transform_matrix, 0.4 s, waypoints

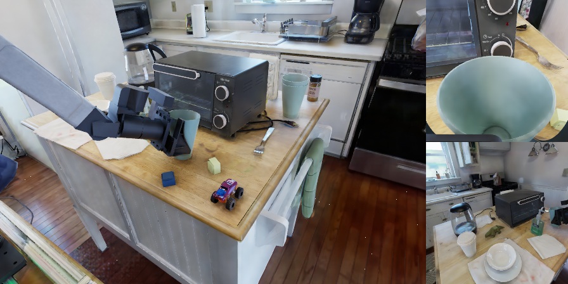R 442 -158 37, 83 -30 -47, -34 -94 0, 64. Camera 7 -555 423, 70 46 -54, 52 -85 -5
matrix: 0.438 -0.342 0.831 0.442 -0.158 -0.940 -0.304 -0.158 0.885 0.002 -0.466 0.037; gripper: 0.064

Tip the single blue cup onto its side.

matrix: 0.794 -0.309 0.523 0.404 -0.255 -0.951 -0.175 -0.134 0.551 0.006 -0.834 0.057; gripper: 0.040
